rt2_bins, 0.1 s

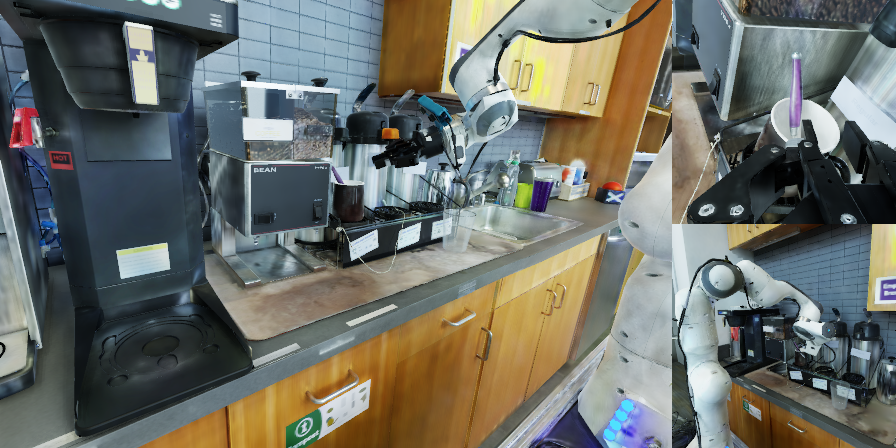R 588 -17 268, 57 73 -39, 82 -49 28, 27. Camera -27 610 350, 75 -60 -28, -62 -78 4

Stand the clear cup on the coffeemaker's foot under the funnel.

0 120 109 122 103 114 133 175
